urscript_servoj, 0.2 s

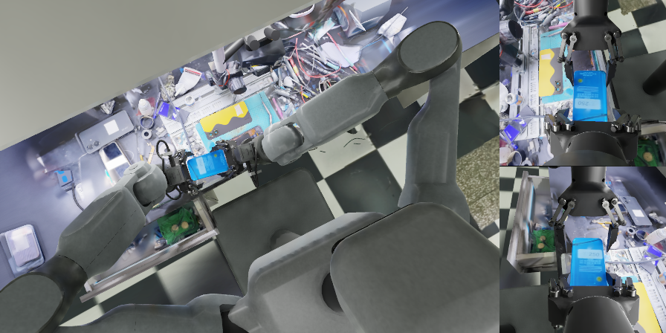R joints 39 60 -94 119 85 -26 13, 371 110 85, 22 56 -80, 98 -14 17, 70. L joints 109 45 -49 -117 -52 9 24, 377 165 87, 10 -39 -91, -98 14 -17, 89. Camera 186 84 1144, 12 -6 -99, -44 -90 0
servoj([0.6760, 1.0528, -1.6334, 2.0850, 1.4922, -0.4503, 0.2354]) # right
rq_move(57) # right
servoj([1.8978, 0.7867, -0.8511, -2.0507, -0.9008, 0.1607, 0.4145]) # left
rq_move(2) # left

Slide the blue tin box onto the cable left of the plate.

rq_move(126) # right
rq_move(116) # left
